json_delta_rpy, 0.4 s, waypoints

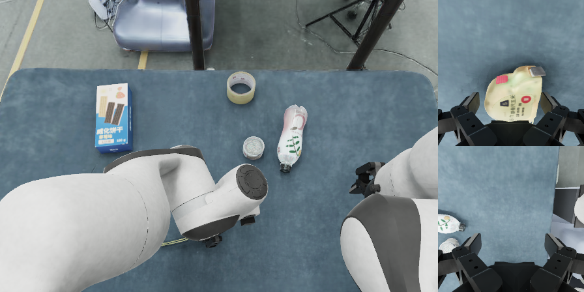R 327 -255 296, -2 1 -100, -100 1 2, 85. L 358 52 23, -6 34 -94, -98 -20 -1, 85. Camera 215 -7 867, 40 2 -92, 2 -100 -1

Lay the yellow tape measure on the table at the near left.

{"left": {"grip": 0.50}}
